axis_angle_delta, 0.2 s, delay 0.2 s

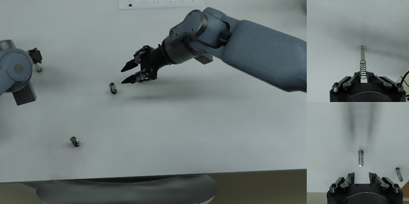R 557 103 110, 0 71 -71, -100 0 -1, 34. L 642 376 99, 58 16 -80, -26 97 0, 15. Camera 135 40 968, 37 -2 -93, -4 -100 0

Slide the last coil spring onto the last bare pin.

right position: 0.0 0.0 0.0; rotation: -0.09 -0.77 -0.63 0.1; gripper: 3.4
left position: -0.1 0.0 -0.3; rotation: 0.27 0.95 0.18 0.1; gripper: 0.0
